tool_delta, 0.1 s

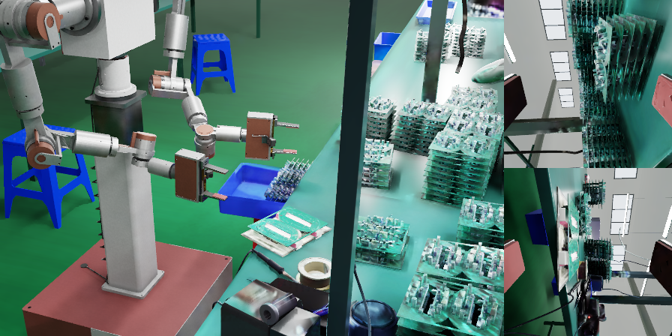R -89 846 1717, 90 6 -42, 5 -100 -4, 84. L 138 777 1916, 100 5 -8, -5 100 2, 84. Base. Camera 918, 0 42 91, 100 0 0

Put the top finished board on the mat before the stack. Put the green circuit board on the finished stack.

R500500500500500500500 L500500500500500500500 B510502499
